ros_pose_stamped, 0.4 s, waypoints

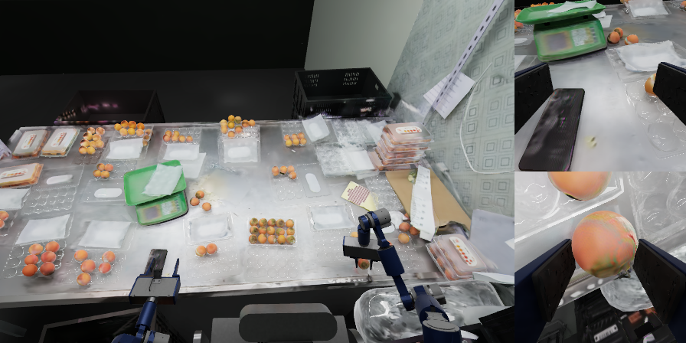R 396 -420 63, -11 -26 -96, -30 -91 29, 48. L 386 399 136, 93 0 -37, -1 -100 -4, 86. Camera -60 57 1200, 66 -2 -76, -2 -100 1
right_pose: {position: {x: 0.3965, y: -0.4203, z: 0.0630}, orientation: {x: 0.977, y: -0.158, z: -0.035, w: 0.141}}
right_gripper: {position: 0.0478}
left_pose: {position: {x: 0.3863, y: 0.3986, z: 0.1362}, orientation: {x: -0.828, y: 0.016, z: -0.561, w: 0.013}}
left_gripper: {position: 0.0860}

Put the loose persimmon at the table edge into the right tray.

right_pose: {position: {x: 0.3970, y: -0.4160, z: 0.0780}, orientation: {x: 0.978, y: -0.154, z: -0.032, w: 0.137}}
right_gripper: {position: 0.0423}
left_pose: {position: {x: 0.3865, y: 0.3986, z: 0.1358}, orientation: {x: -0.828, y: 0.016, z: -0.561, w: 0.013}}
